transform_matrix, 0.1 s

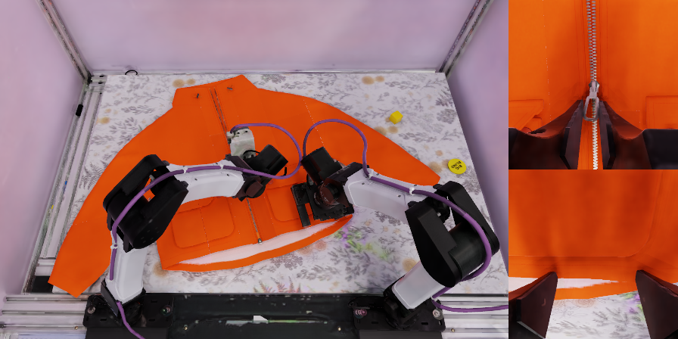R 232 -146 29, 26 11 -96, 29 -96 -4, 80. L 345 59 35, 69 23 -69, 27 -96 -5, 15. Camera -173 0 971, 50 2 -86, 1 -100 -2
right matrix: 0.921 0.291 0.258 0.232 0.270 -0.956 0.114 -0.146 0.280 -0.035 -0.959 0.029; gripper: 0.080
left matrix: 0.675 0.270 0.686 0.345 0.154 -0.962 0.227 0.059 0.721 -0.048 -0.691 0.035; gripper: 0.015

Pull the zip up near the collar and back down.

right matrix: 0.922 0.275 0.273 0.234 0.264 -0.962 0.076 -0.151 0.283 0.002 -0.959 0.012
left matrix: 0.670 0.271 0.691 0.304 0.171 -0.962 0.210 0.050 0.722 -0.022 -0.691 0.043; gripper: 0.000
